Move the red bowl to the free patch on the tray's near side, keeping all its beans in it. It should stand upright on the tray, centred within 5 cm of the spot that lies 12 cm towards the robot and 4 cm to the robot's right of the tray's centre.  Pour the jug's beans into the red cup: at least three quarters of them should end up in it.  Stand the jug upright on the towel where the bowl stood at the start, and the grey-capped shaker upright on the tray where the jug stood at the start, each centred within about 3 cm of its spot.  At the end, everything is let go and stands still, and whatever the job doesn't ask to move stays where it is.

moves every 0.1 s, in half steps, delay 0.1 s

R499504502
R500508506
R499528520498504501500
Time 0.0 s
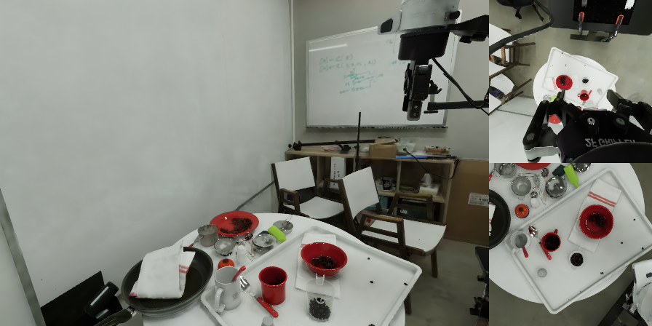C514 R588514385504599513454513412084e680437304

R499548537497508503500
R494586569494514509500
R495618592491518510500
R493650612488524513500
R491672622484528514500
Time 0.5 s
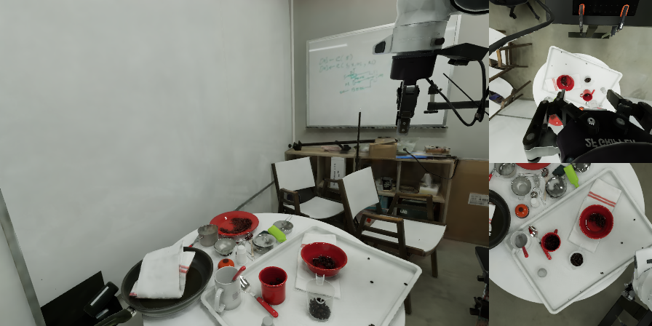C514 R588525393501599511448510415084e676436309

R489682629481530516500
R488686633481530516500
R485686637483530516500
R483684642484530514500
R482684648486530515500
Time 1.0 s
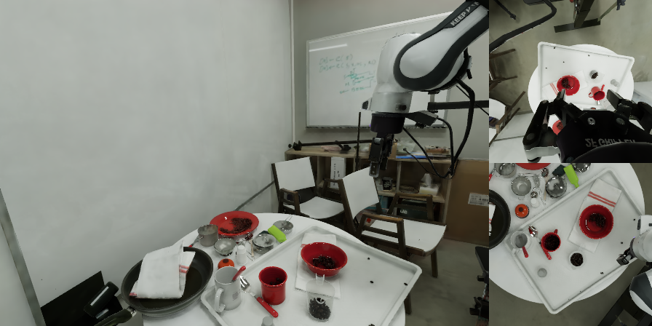C514 R588558413491600500431494427084e655436330

R481686652486530513500
R481692652486530513500
R480696648486530515500
R477698635485532517500
R476696622485532519500
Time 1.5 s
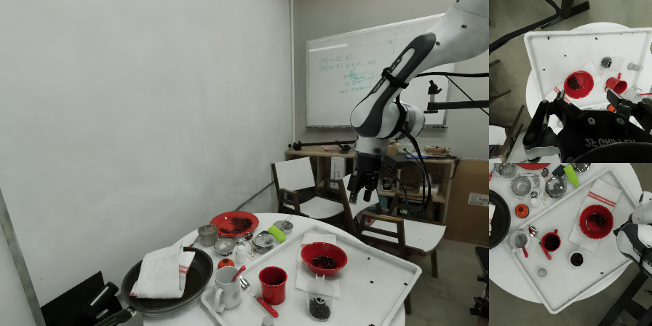C514 R588594437480598492418479447084e632453359

R476682599487530519500
R475668580487530519500
R474638559491526518500
R476614545494522517500
R478580536496516514500
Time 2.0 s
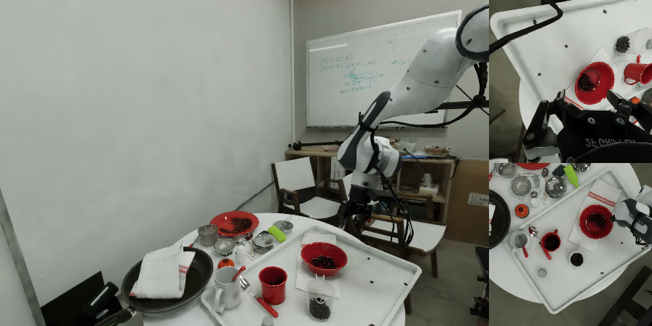C514 R587624447470594486412467466084e627475379

R480556528499512510500
R483532525502506507500
R484518523502504507500
R487508519505502505500
R489502518505502505500
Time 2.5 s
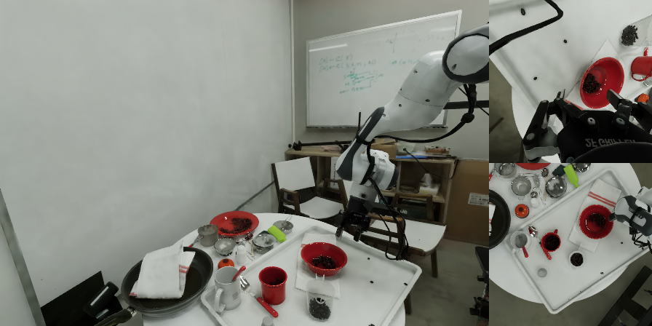C514 R586631449467593486411464471084e627483384

R492502516505502505500
R492502514
R492502514
R495502511
R498502508
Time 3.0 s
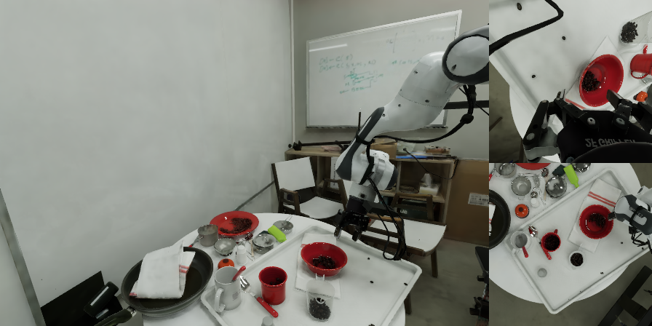C514 R585631450465593488412463471084e627483385

R499502504
hold
hold
hold
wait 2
R490526497499500498460
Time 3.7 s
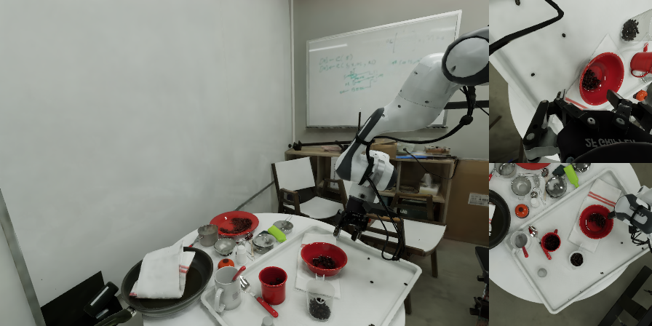C514 R585632451464593488412462471084e628485385

R481554495499500498460
R472574495501500498460
R470586494501500498460
R476570498501500498460
R482550504501500498460
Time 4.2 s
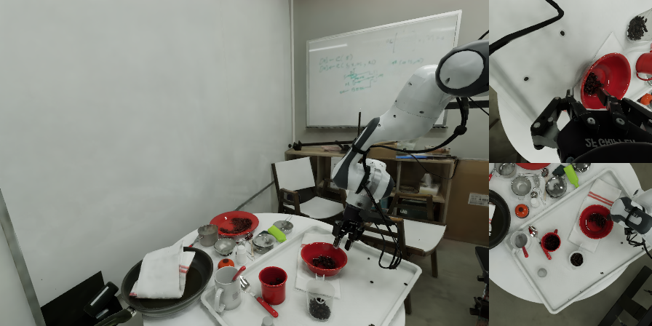C514 R582640449464593488412462471047e626490387

R490526508500500500460
R492510508500500500468
R494500507500500500477
R495498503500500500487
R498498501500500500493
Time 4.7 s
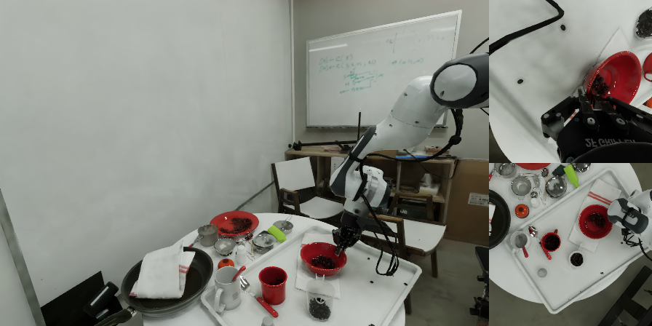C514 R580645450464593488412462470007e625495388

R498498501500500500493
R498494501500500500493
R498488501
R504476493
R512464487
R539458461
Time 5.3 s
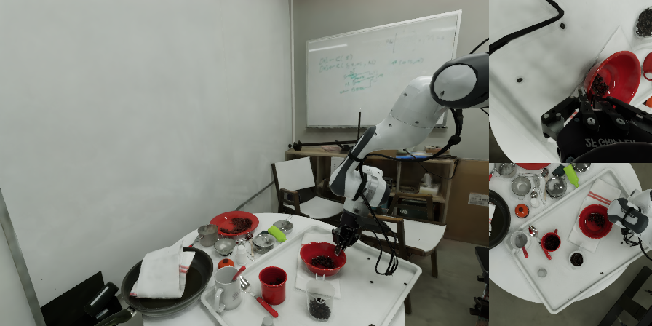C514 R580645450464593488412462471007e626494388

R567452433
R590454400
R600458377
R594462363
R585464357
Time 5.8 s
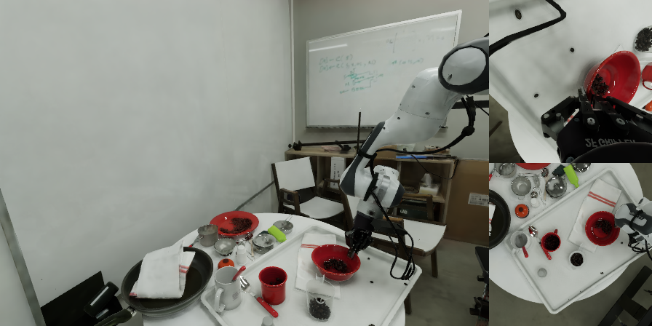C514 R592644438464593489412462471007e630487388

R566472375
R548480397
R530490431
R517500457
R510502476
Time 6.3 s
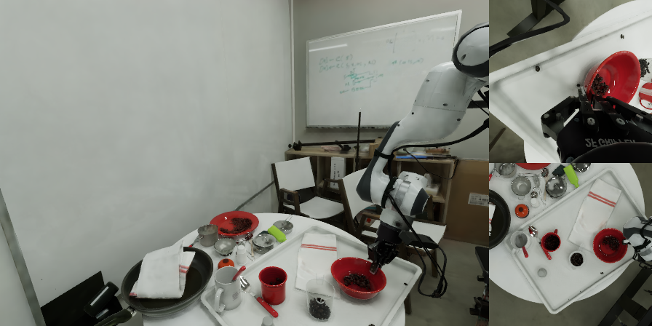C514 R600645422464593488412462471007e636482388

R507506487
R507504489
R506502493
R503500495
R503498497
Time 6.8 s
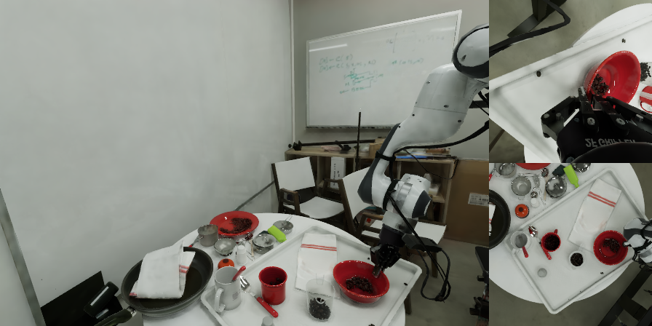C514 R601646421464593488412462471007e637483388

R503498497
R503498497
R503498495
R503498495
R503498495
R503498495
R503498495
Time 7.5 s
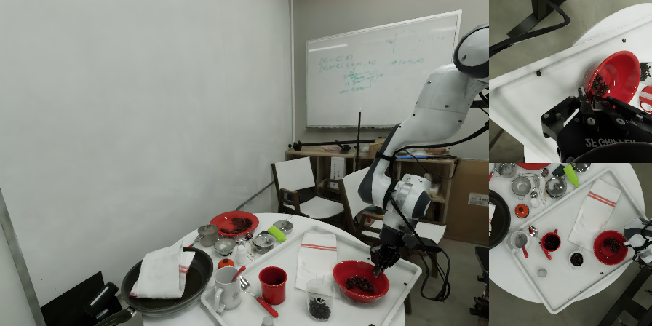C514 R601646421464593488412462471007e638483389

R503498495
R503498497
R503498497
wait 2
R502494499501500498540
R502490499501500498540
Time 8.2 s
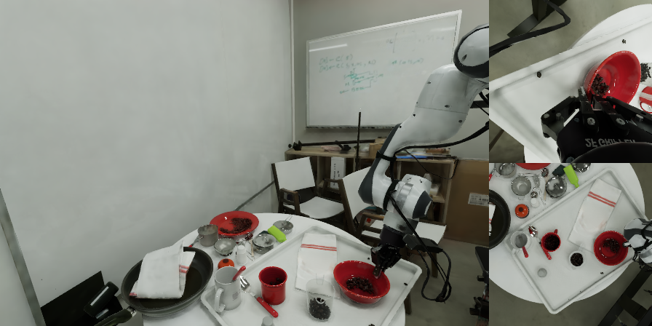C514 R601646421464593488412462471008e638482388

R504468501500500500540
R505444505500500500540
R502422507494502498540
R501408504487506495540
R470416494468512488538
